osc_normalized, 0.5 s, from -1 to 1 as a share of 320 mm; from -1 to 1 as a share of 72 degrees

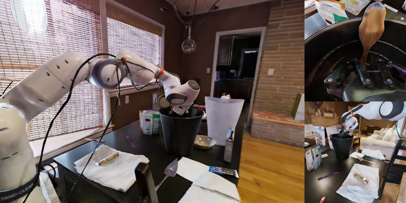R 827 -25 194, 33 57 -75, 86 -51 0, 37. Camera 12 -601 533, 70 68 -22, 70 -71 1

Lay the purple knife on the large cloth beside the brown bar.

[-0.102, -0.001, 0.241, -0.152, -0.116, 0.230, 0.17]
